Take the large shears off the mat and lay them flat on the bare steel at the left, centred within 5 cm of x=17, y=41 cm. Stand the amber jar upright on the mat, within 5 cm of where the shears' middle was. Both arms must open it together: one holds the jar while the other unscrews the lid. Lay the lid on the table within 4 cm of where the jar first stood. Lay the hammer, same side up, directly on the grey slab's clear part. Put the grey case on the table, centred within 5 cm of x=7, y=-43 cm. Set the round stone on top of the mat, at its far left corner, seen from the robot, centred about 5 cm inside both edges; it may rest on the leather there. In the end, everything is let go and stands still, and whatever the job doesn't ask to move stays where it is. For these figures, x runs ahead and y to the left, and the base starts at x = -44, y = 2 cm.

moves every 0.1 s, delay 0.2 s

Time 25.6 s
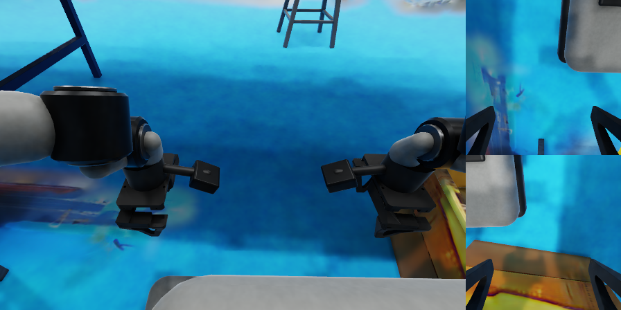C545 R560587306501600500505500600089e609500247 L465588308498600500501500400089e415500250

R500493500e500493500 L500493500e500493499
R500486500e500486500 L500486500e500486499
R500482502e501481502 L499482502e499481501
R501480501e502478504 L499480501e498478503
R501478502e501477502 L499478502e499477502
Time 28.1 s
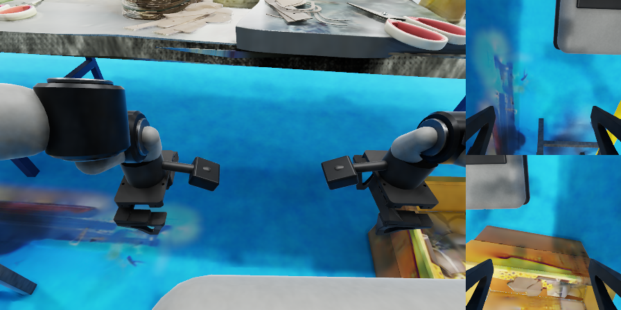C545 R563590306501600500504500600089e613503247 L469591307498600499502499400089e419504248

R501479502e502477504 L499479502e498477502
R500479500e502476505 L499479501e498476503
R501478500e501476503 L499478502e498477502
R501479502e502477504 L499479503e498477503
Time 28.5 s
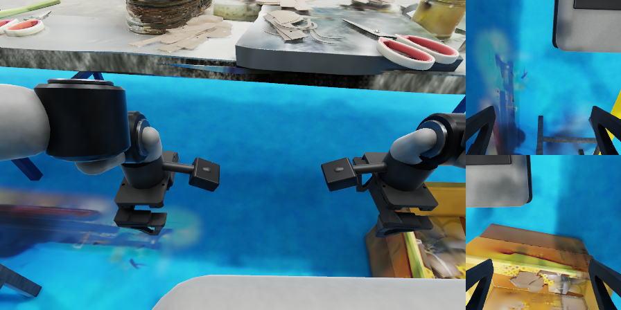C545 R561587304501600499504500600089e610501245 L467588306498600499501499400089e417501248

R501479501e502476506 L500480500e497476505
R501478501e502476504 L499478501e498476503
R501477502e501476502 L499478502e499477501
R501479502e501478503 L500479502e498478502
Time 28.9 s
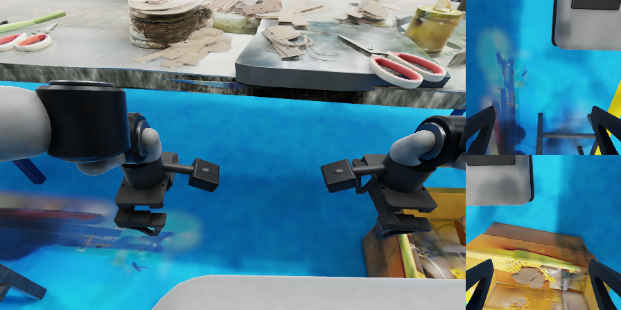C545 R564590304501600499504501600089e613503245 L469591306498600499501499400089e419504248

R501479500e502477504 L501479500e498477503
R501478501e501477503 L500478501e499477501
R501478502e501477504 L499479501e498477502
R500479500e502476505 L499480500e497477504
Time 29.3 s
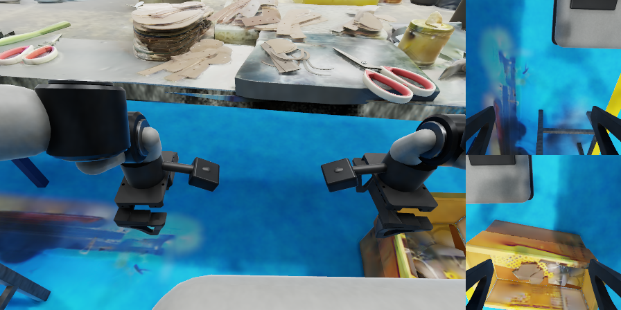C545 R562586305501600500503500600089e612500245 L468586306498600501502501400089e418500247

R500478501e501476503 L500478502e498477503
R501479502e502477504 L500479502e498477503
R501479500e503476505 L500479500e498475504
R501478501e502476504 L499478501e498476503
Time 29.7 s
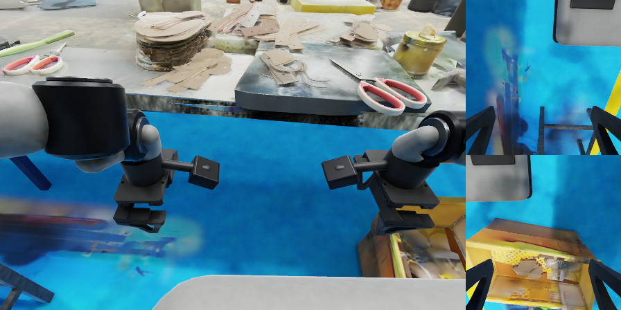C545 R563590305500600499504501600089e612504246 L468591306498600500502500400089e419504247

R501477502e501476502 L499477503e499477501
R501479502e501478503 L500479502e498478502
R501479500e502477504 L500479500e498477503
R501478501e501477503 L500478501e499477502
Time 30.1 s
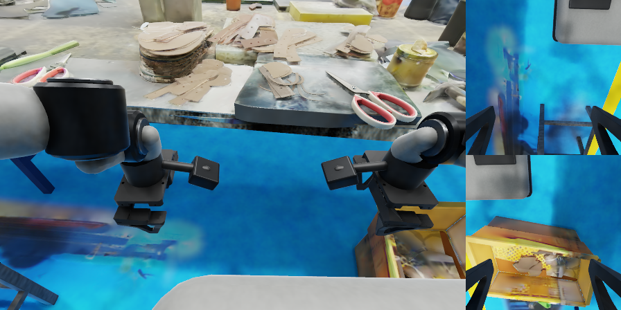C545 R565589304500600499504501600089e614503245 L470590306498600499501499400089e421503247

R501478502e501477504 L500479502e498477503
R500479500e502476505 L500479500e498476504
R501478501e501476503 L499478501e498476502
R501479502e502477504 L500479502e498477503
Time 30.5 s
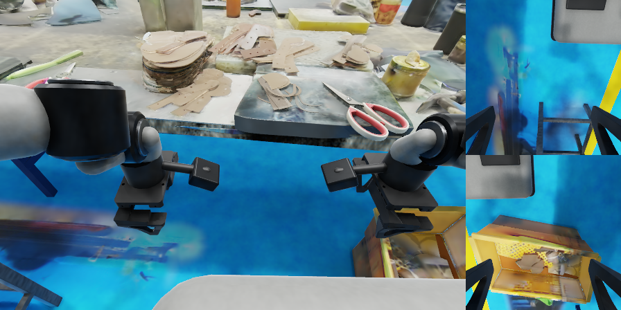C545 R561590303501600499504501600089e611504244 L467591305498600499501499400089e417504246

R501479501e502476505 L499480501e497476505
R501478502e502476504 L499478502e498476503
R501477503e501476502 L499478502e499477501
R501478502e501478503 L500479502e498478502
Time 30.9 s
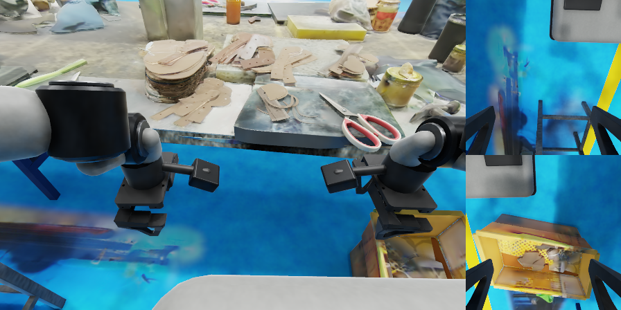C545 R568590306501600499504501600089e617504247 L473591307498600499501499400089e423504249

R501479500e502477504 L500479501e498477504
R501478501e501477503 L499478502e498477502
R500479502e501477504 L500479502e498477503
R500479500e502476505 L500480500e497476504
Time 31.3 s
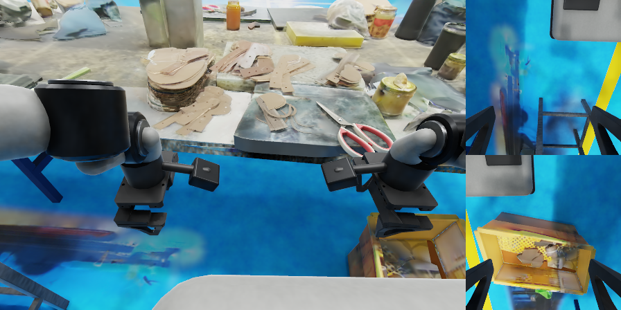C545 R556590305501600500505499600089e604504244 L461591307498600500500500400089e411505248

R501484500e502482503 L499483502e498482502
R501492501e502490504 L499492502e498490503
R501497500e502494504 L499498499e498495503
R500498501e501497501 Le499498500
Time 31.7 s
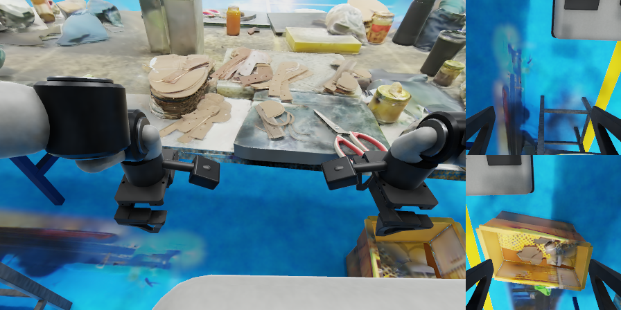C545 R560592306500600499505501600089e609506246 L466593308498600499500499400089e415506250

R500498502e500499501 Le499499500
R501499501e500499501 L499499502e499499500
hold
hold
